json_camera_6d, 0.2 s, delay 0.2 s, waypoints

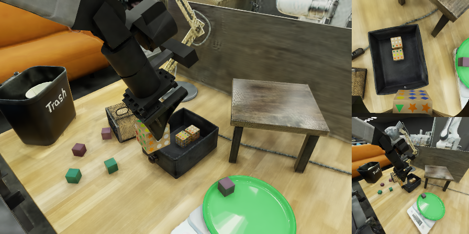R -54 24 502, 37 58 73, 56 49 -67, 53. Camera 468, -2 -80 -60
{"arm": {"position": [-0.054, 0.024, 0.502], "rotation": [0.744, -0.652, 0.144, 0.557, 0.488, -0.673], "gripper": 0.053}}

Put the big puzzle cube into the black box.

{"arm": {"position": [-0.015, 0.012, 0.563], "rotation": [0.641, -0.728, 0.245, 0.697, 0.418, -0.583], "gripper": 0.039}}
